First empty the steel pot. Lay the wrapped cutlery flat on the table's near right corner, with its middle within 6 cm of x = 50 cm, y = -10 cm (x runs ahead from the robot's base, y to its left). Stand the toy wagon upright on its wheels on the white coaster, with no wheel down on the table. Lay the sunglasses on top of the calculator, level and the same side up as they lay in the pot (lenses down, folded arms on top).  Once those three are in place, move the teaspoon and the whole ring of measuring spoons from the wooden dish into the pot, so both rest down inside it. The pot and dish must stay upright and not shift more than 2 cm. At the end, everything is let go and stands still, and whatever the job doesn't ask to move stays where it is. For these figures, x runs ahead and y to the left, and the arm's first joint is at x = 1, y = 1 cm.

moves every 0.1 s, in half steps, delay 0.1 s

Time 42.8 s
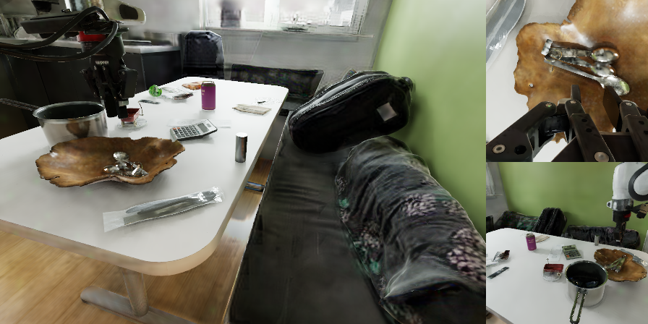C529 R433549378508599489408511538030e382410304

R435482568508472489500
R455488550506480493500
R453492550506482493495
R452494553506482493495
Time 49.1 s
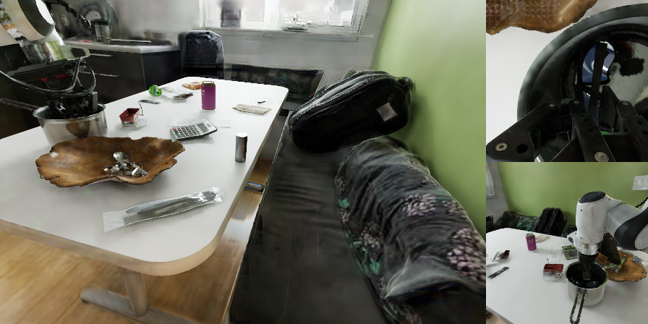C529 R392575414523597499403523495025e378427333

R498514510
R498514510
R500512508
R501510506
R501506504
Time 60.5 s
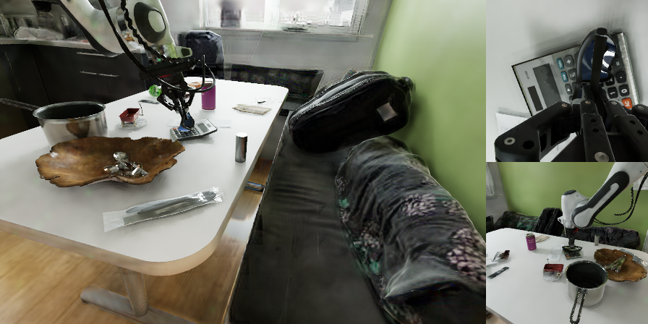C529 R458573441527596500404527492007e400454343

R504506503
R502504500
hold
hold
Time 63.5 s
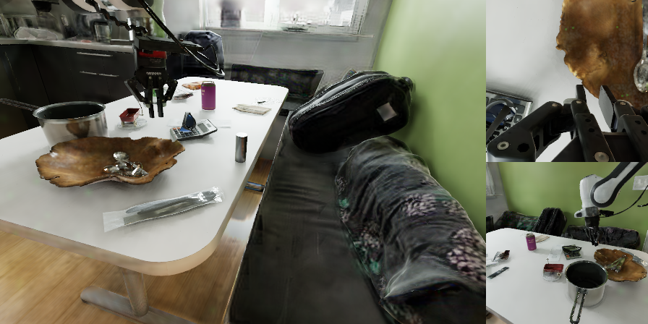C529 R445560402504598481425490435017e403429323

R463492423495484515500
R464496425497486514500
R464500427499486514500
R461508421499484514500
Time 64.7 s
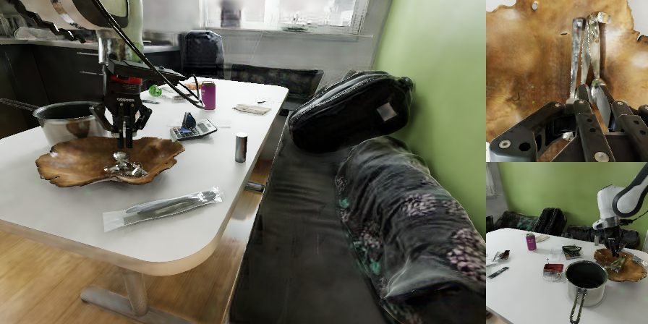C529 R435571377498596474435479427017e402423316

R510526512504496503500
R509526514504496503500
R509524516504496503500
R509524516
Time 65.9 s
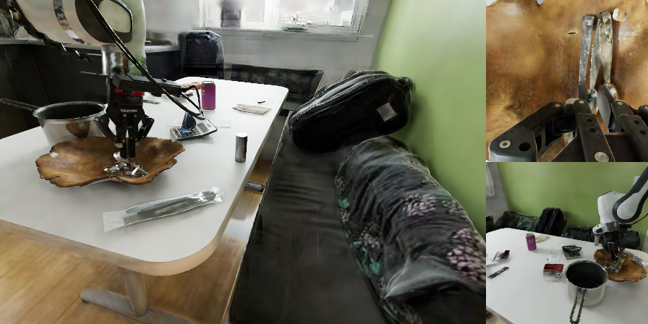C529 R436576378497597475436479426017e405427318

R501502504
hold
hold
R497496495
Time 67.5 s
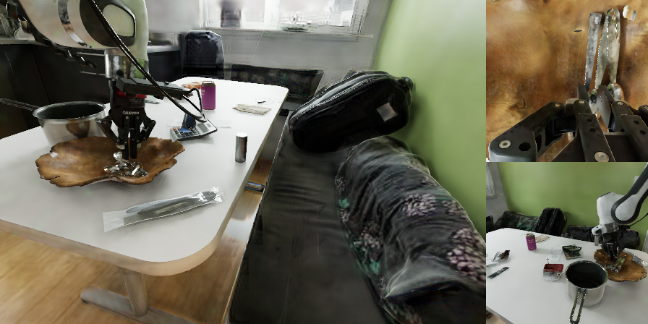C529 R436578378497597475437478426017e406428319

R502526498
R506522501
R507518504
R509514506
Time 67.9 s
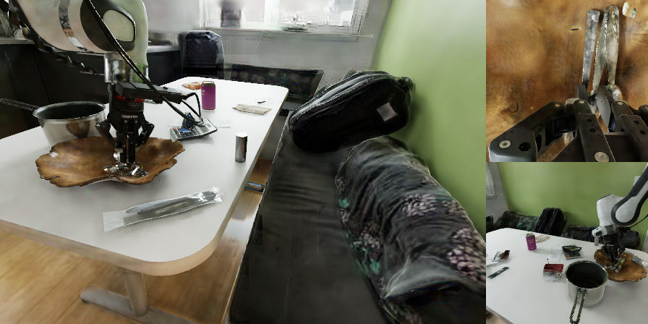C529 R435579377496596474437477426017e406429320

R509514506
R509514506
R507512506
R505510505
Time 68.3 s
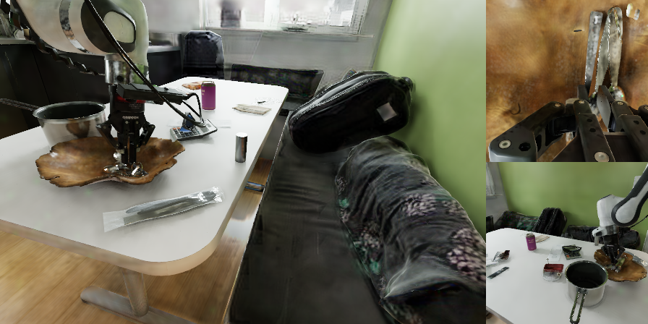C529 R436581377496597475437478425017e407429320

R503504505
R501500504
R501498504
R499496504
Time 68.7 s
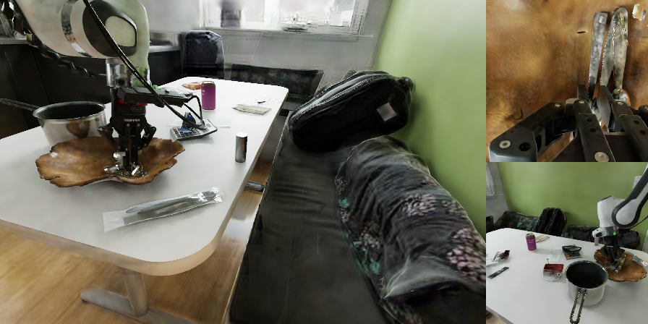C529 R436581378497597475436479426017e407430320

R500498502
hold
hold
R498498498500500500483
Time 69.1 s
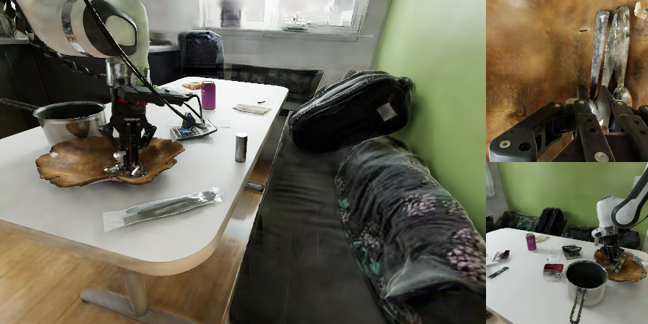C529 R436581378497597475436479426017e407430320

R500498498500500500483
R498498498500500500486
R498498498500500500494
R498498498500500500494
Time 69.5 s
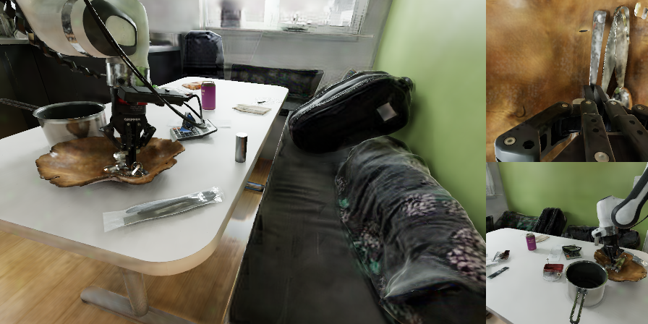C529 R436581378497597475436479426007e407430320

R498498498500500500494
R494480507
R490464516
R475432534
R456404546
R434380554507502507494
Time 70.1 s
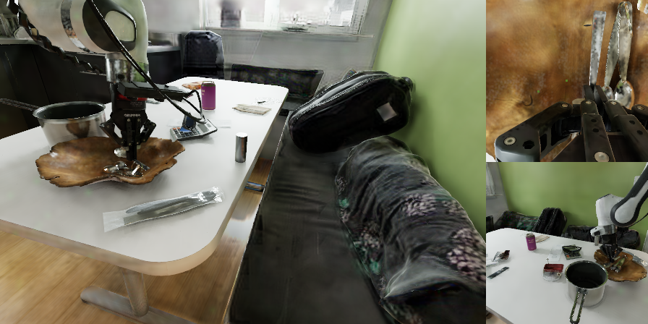C529 R435577382498597477437481425007e404428320

R417368556514504513494
R413374547524504521494
R414386533533504527494
R416400519539502528494
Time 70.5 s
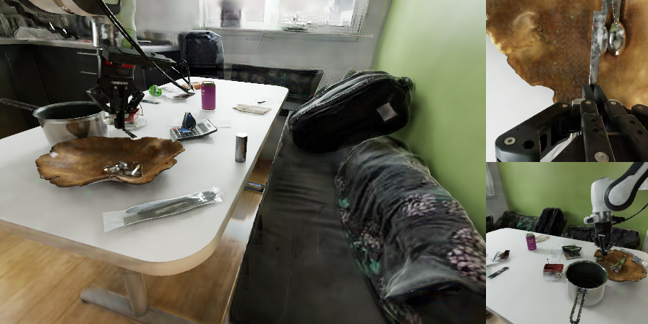C529 R422560395490599488436484425007e397421315

R423410517543502527494
R425424517542502523494
R425434517539502520494
R431444516533500517494
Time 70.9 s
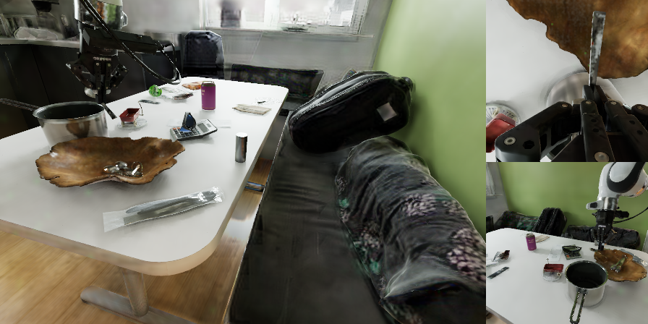C529 R411548401475596509435490424007e392414308

R428456520528500512494
R427466526527500510494
R422474531525500509494
R443482519517500506494
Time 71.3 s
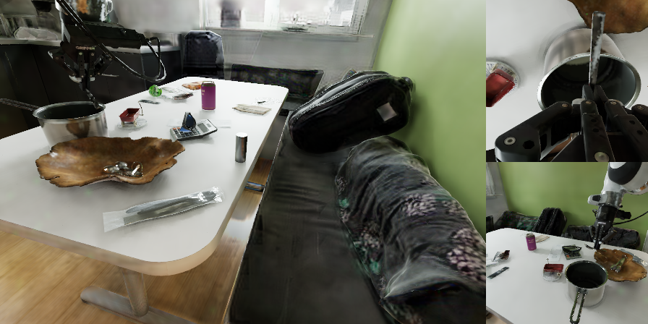C529 R399543407468592522435495424007e387411305

R449490518514500503494
R453496521512500502494
R450498522512500502494
R452500523510500502494
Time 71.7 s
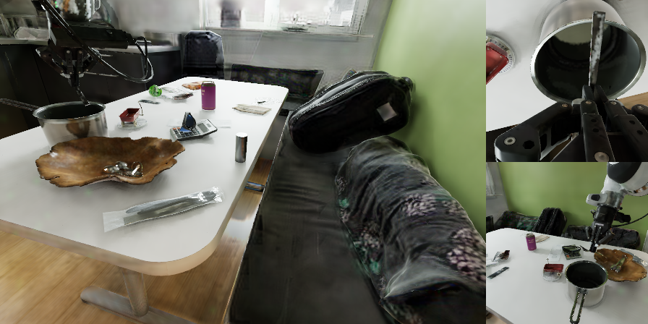C529 R390542411466590527435498424007e385411306

R457502522510498502494
R470504516508498502494
R479510514506500501494
R485514511506500501494
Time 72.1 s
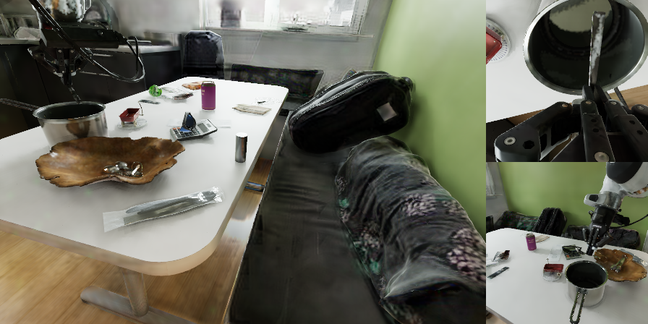C529 R386542413465590528435499424007e385411307

R486518509
R486518509
R486518509
R485518511505500503494
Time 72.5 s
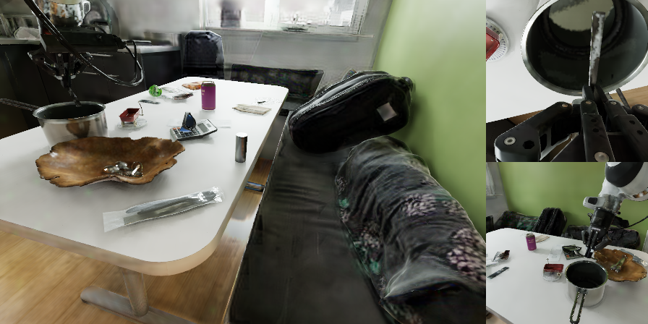C529 R384545414465589529435499424007e387413309

R488514510
R490508508
R492502509
R494498507
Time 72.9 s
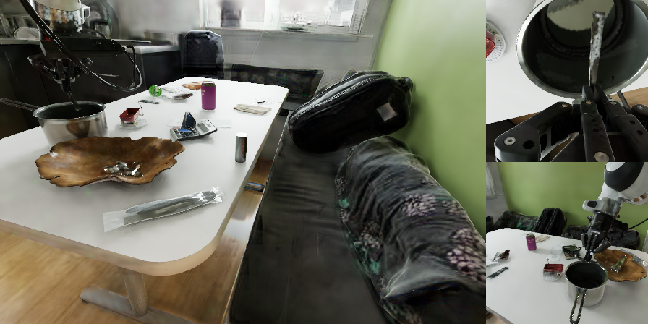C529 R383547415465589529434498425007e388413310

R494498507
R494496507
R497498505
hold
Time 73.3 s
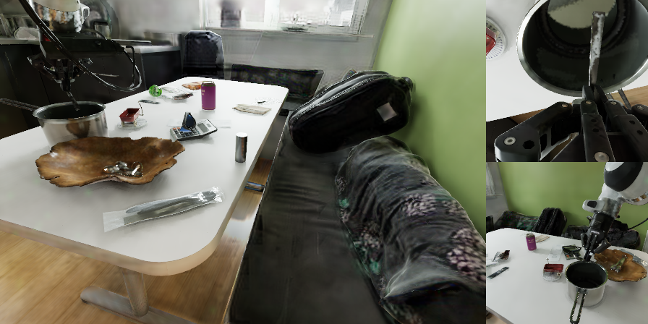C529 R383546416464588530435500424007e388414310

hold
hold
hold
hold
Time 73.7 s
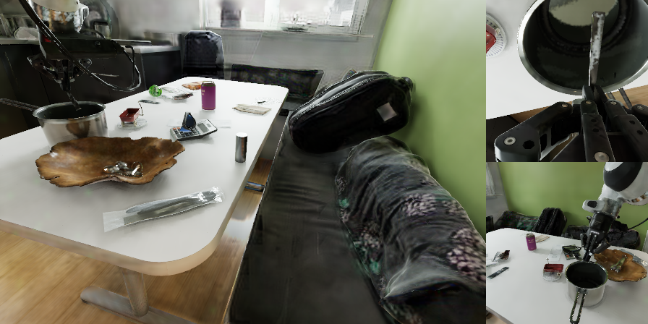C529 R383546416464588531435500424007e388414310

hold
hold
hold
hold
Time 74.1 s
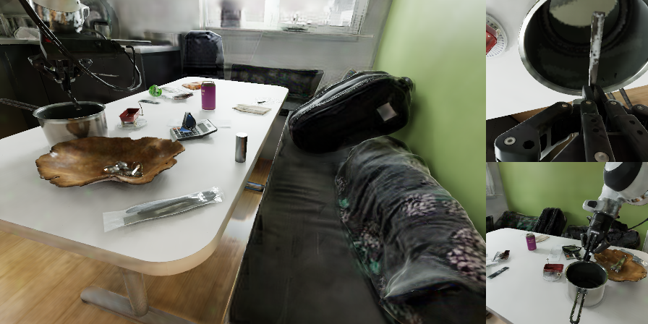C529 R383546416464588531435500424007e389414310

hold
R498528500
R500554498498500498494
R500582498
R498602500497498495494
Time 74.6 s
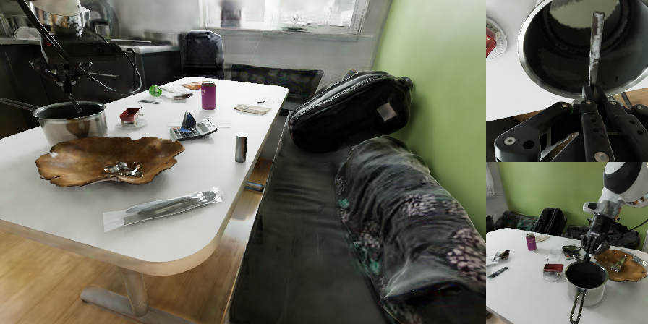C529 R383551415465588532434500425007e391416312

R498590502495498495494
R497584504495498495494
R500572508495498493494
R503562513495498493494
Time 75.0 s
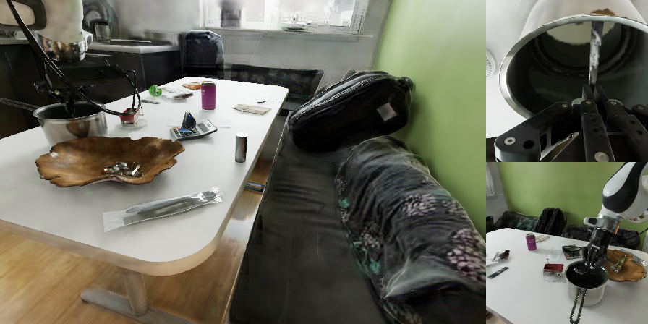C529 R382564414466589529435500424007e397422318

R503546513495498495494
R503540515493500493494
R505534513492502490494
R503532513492502490494
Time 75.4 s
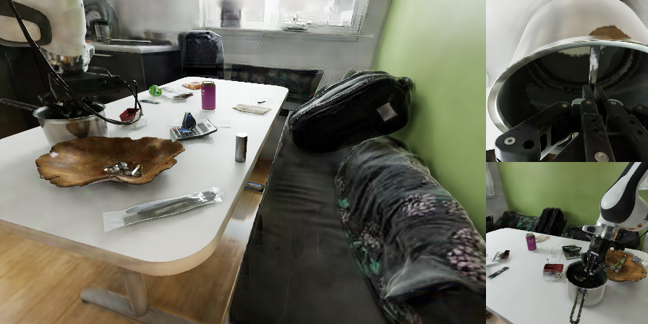C529 R383570414468591527435500424007e398425322

R501524513492502490494
R502522511494502491494
R504522509494502491494
R504524509492502490494
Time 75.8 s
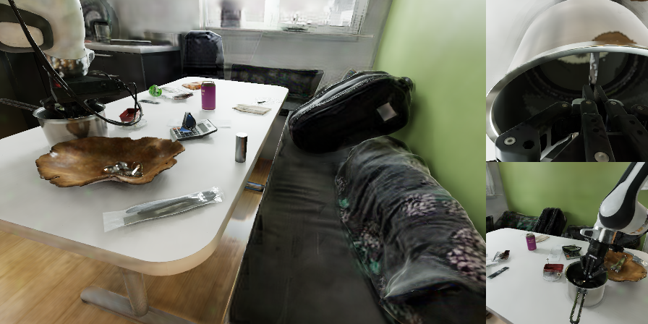C529 R382573414471592525435500424007e396427325

R506526509492502490494
R504522509493502493494
R504516509495502495494
R506510509497502495494
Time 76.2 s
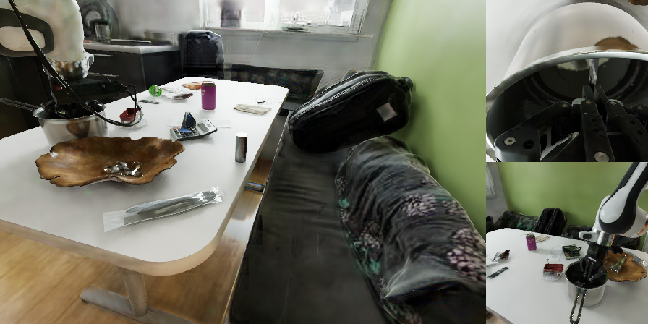C529 R382575414473594522435500424007e394428327

R506506509
R506506509
R504506509
R503506507
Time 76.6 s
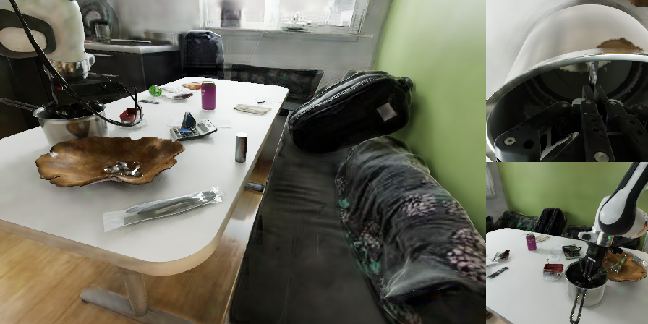C529 R383576415474594522435500424007e393428328

R501504504
hold
hold
R502500500500500500514
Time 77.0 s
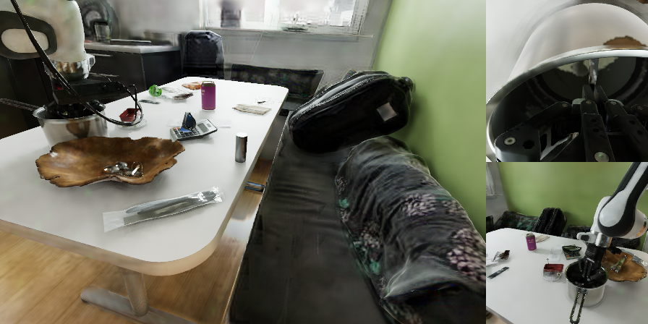C529 R383576415475594522435500424007e393428329

R500500500500500500514
R500498500500500500513
hold
hold
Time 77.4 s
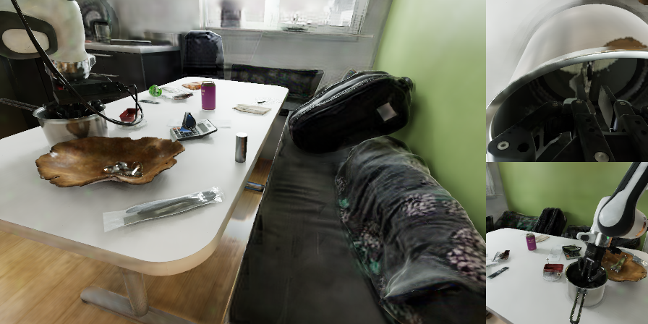C529 R383576415475594522434500424021e392428329

hold
R498472498493498494500
R500444498488498487500
R499400496483498482500
R496358491481500482500
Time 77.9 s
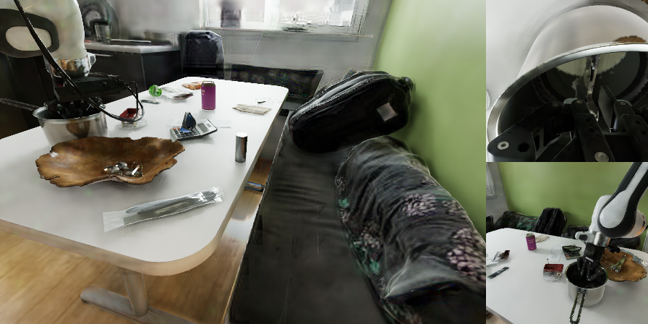C529 R384574417480596518435501424021e388425327

R522352462478498477500
R553362431475496474500
R576408409474494476509
R582450399478494479509
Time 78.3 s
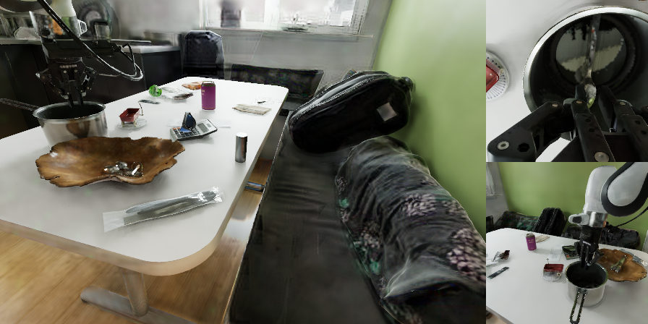C529 R389554415493599509437503422023e379417320

R576480397479494481507
R548494416484496489500
R543498419484496490500
R547496420486496491500
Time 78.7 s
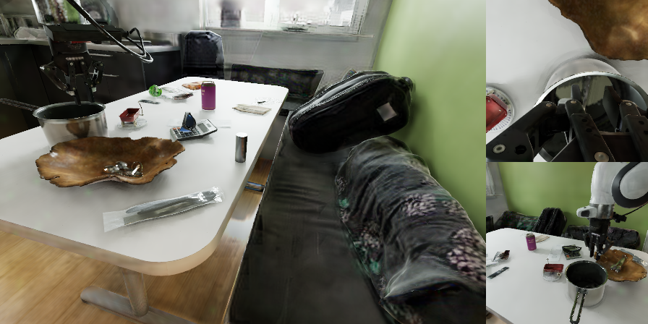C529 R401553405501600502439502421030e378414315

R559496414484496489500
R544492425488496491500
R546496424489498492505
R549498420489498494505
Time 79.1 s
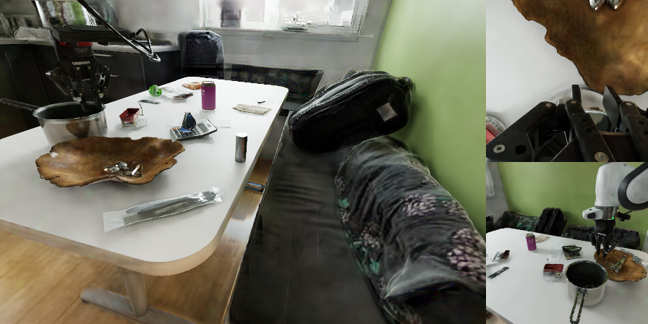C529 R410555397508600497441502419033e379413313

R561502414489496492500
R548500428491498494500
R548504428493498496500
R549508430495496497500
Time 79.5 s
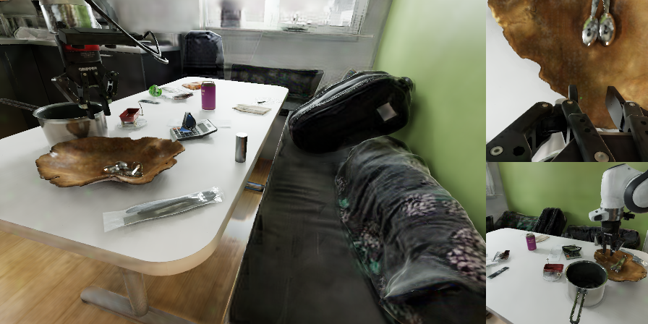C529 R418557389512599493442501419035e381413312

R559514424495496497500
R545510438496496497500
R547516438
R547522438498494500500
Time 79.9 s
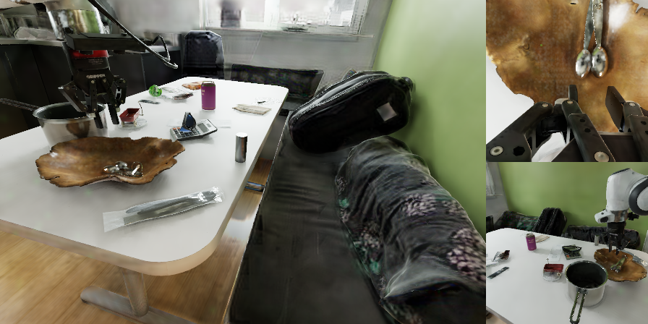C529 R427559381514598490441500419035e383413311

R556530434498492500500
R542526447498494500500
R529540459
R516548471
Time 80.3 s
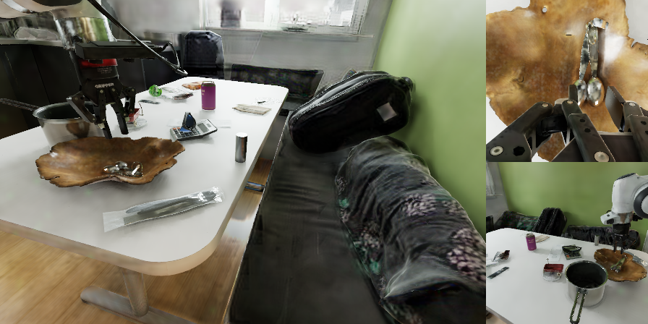C529 R435563374516598489442500419035e386414312

R511554476500494502500
R511552478
R508546481
R505538487
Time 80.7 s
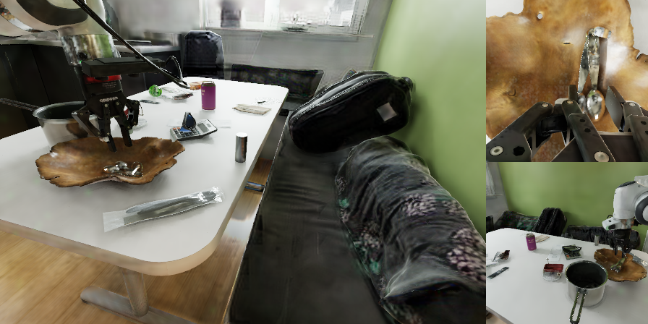C529 R436570372516598489443500418035e388416315

R504530491
R504526493
R505524495
R505522495
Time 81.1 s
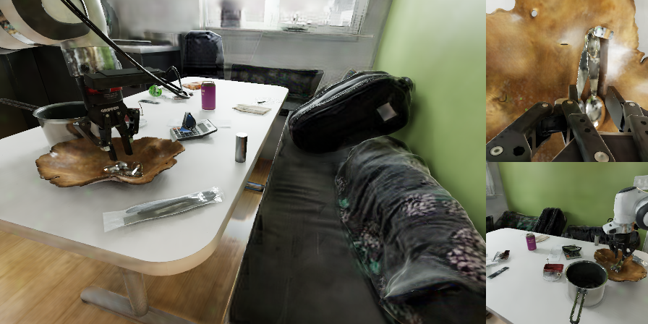C529 R435574371516598489444500417035e390419318

R507522497
R507518497
R507512497
R507508497
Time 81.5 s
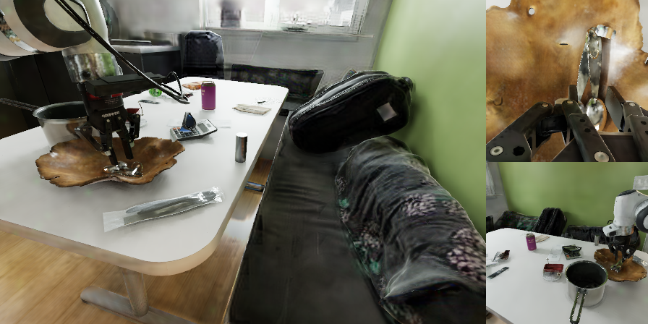C529 R436576371516598489444500417035e390420319

R505504497
R505502497
R505502497
R505502497
R503502496
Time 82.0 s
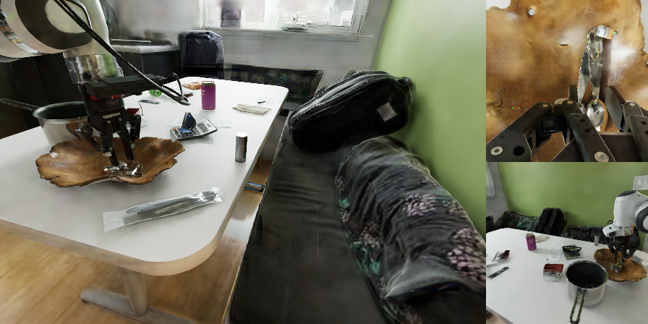C529 R436576371516598489444500417035e391420319

R500502498
hold
R498502502
R497500504
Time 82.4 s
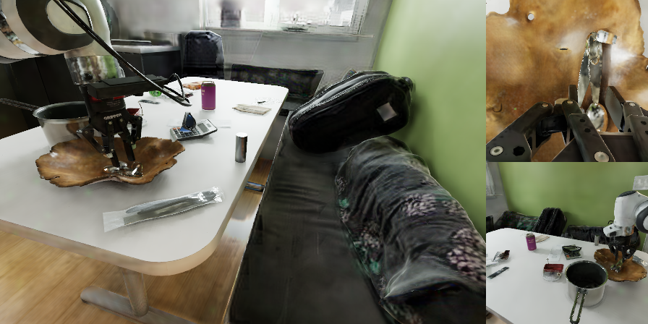C529 R436577370516598489444500417035e391420319

hold
hold
hold
hold
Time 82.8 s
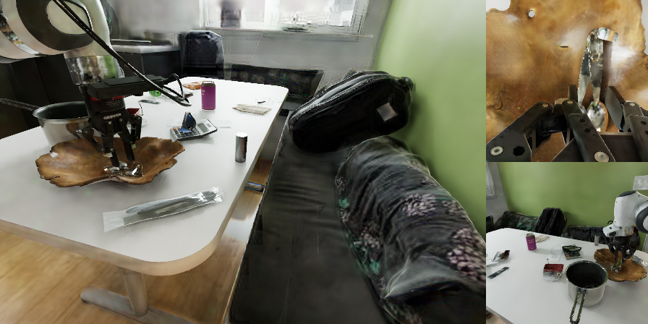C529 R436577371516598489444500417035e391420320

hold
R500508498
R500514498500498500500
R500520498
R502518500
R504520501
R504518501
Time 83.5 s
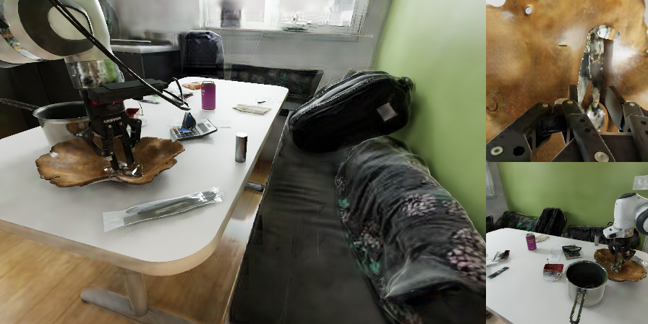C529 R436580371515598489445499417035e392422321

R504520501
R504514499
R506510499
R506504499
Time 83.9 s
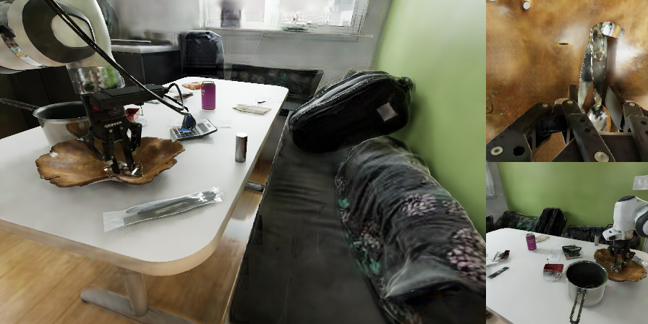C529 R435582371515598489445499416035e393423322

R506500499
R506500499
R506498499
R504500499
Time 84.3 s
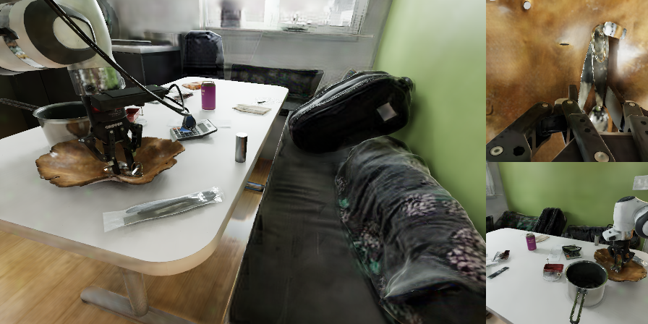C529 R436582371515598490445500417035e393423323

hold
hold
hold
R498500500500498500466
